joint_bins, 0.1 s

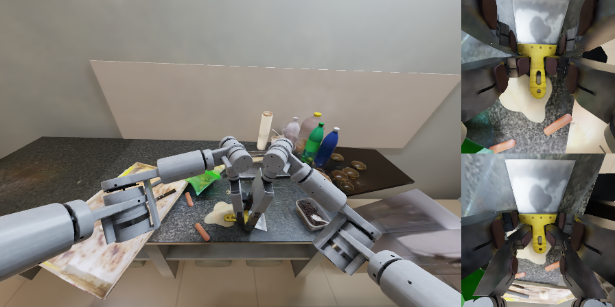R joints 151 -96 40 72 51 -107 -29, 510 -112 20, -1 18 -98, -100 7 2, 101. L joints -148 -115 162 -49 -52 84 20, 509 -79 18, 0 -17 -99, -100 0 0, 26. Torso joints 341. Base. Camera 61 1 760, 80 -2 -60, 0 -100 4

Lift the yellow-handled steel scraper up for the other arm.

127 127 130 128 125 127 128 254 128 128 128 128 128 128 128 63 128 128 128 128
